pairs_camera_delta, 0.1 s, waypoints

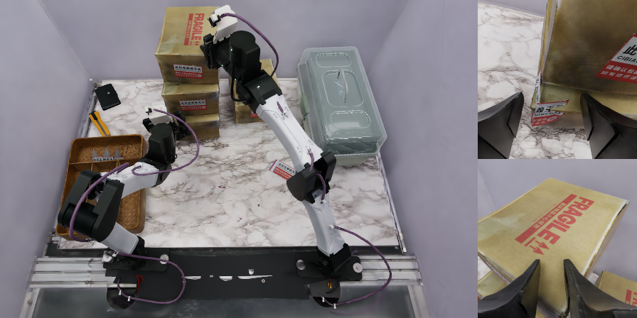R -89 -324 827, -57 -73 37, 82 -52 25, 25. L -229 -131 1010, -10 -79 60, 97 -20 -11, 64. Camera 982, 1 -46 -89

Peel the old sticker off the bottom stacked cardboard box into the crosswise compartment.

R: position x=+0 y=+2 z=+11 rotation rx=-1.0 ry=+1.2 rz=-0.1 grip=+1 | L: position x=+0 y=+1 z=+4 rotation rx=+0.7 ry=-0.1 rz=+0.9 grip=+1
